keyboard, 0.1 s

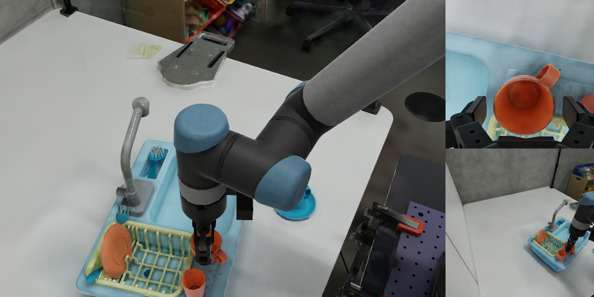R -30 739 468, 0 100 0, -2 0 -100, 73. Camera 887, 0 73 69, 100 0 0

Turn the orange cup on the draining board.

> x4
